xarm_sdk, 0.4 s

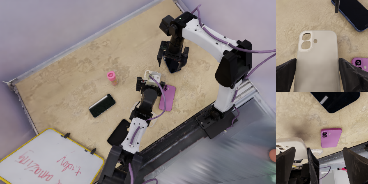R 339 -232 103, -17 10 -98, -75 -66 6, 90. L 326 -106 72, 65 -63 -42, -69 -72 0, 75. Camera 185 62 837, 17 -11 -98, -54 -84 0
right.set_servo_cartesian([339.4, -231.7, 102.9, 176.3, 10.7, -49.1])
right.set_gripper_position(846)
left.set_servo_cartesian([326.4, -105.6, 72.0, 179.7, -65.0, -43.5])
left.set_gripper_position(708)

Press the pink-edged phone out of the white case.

right.set_servo_cartesian([338.2, -268.8, 102.5, 177.2, 8.8, -47.4])
right.set_gripper_position(850)
left.set_servo_cartesian([354.1, -100.7, 48.3, 180.0, -66.5, -45.9])
left.set_gripper_position(545)
